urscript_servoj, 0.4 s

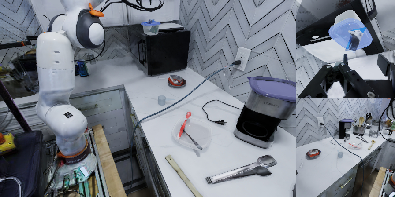R joints 26 15 6 -51 12 107 -21, 596 421 527, 39 51 -76, -79 61 0, 58. Camera 125 -547 544, 35 75 -56, 89 -45 -4
servoj([0.4607, 0.2701, 0.1132, -0.8918, 0.2031, 1.8608, -0.3579])
rq_move(87)

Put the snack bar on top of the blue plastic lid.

halt
